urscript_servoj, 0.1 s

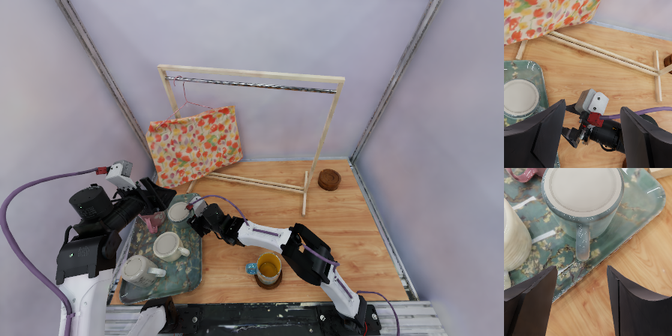R joints 59 130 96 9 -1 0, 321 240 114, 45 79 -41, 87 -50 0, 51. L joints 10 55 75 -39 26 -15, 286 275 381, 92 -28 -29, -16 -91 39, 56. Camera -55 1 873, 66 1 -75, -1 -100 -3
servoj([1.0342, 2.2627, 1.6784, 0.1598, -0.0104, -0.0044]) # right
rq_move(110) # right
servoj([0.1754, 0.9571, 1.3079, -0.6843, 0.4463, -0.2560]) # left
rq_move(95) # left

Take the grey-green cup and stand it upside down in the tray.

servoj([1.0342, 2.2710, 1.6839, 0.1522, -0.0101, -0.0039]) # right
rq_move(108) # right
rq_move(96) # left
